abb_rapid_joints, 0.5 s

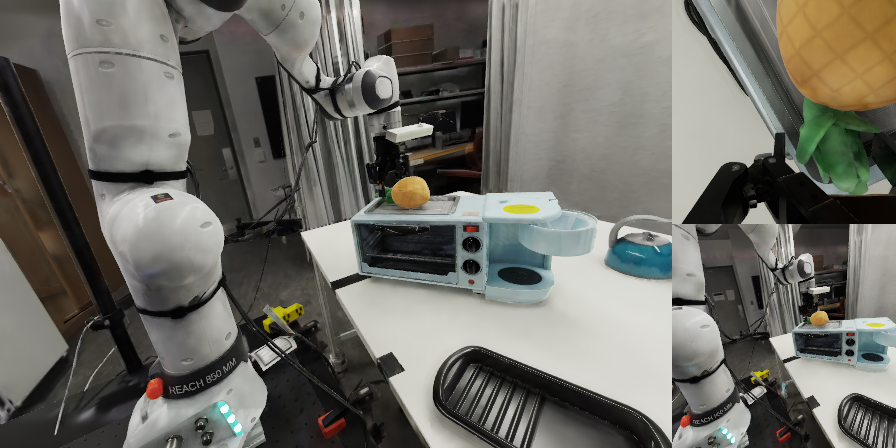R joints 16 9 4 -113 -1 123 -74, 549 207 229, -1 0 -100, -100 -9 1, 66. Camera 62 -427 426, 40 86 -32, 87 -46 -16
MoveAbsJ [16.3,9.0,4.5,-113.3,-1.4,122.7,-73.7], vmax, fine, tool0;
g_MoveTo 66.1;

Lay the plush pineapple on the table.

MoveAbsJ [16.0,8.5,4.6,-114.8,-1.4,124.1,-73.7], vmax, fine, tool0;
g_MoveTo 65.8;
